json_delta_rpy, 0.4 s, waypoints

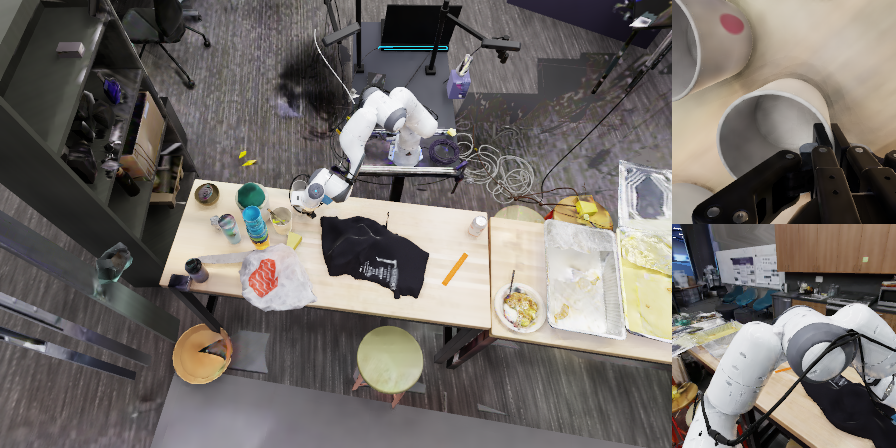R 362 -529 47, -26 -21 -94, 72 61 -33, 7. Camera 1412 -373 1897, -47 0 -88, 0 100 0

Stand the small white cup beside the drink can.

{"arm": {"position": {"x": -1.8, "y": -3.0, "z": 101.9}, "rotation": {"roll": -0.3, "pitch": 0.0, "yaw": 0.1}}}
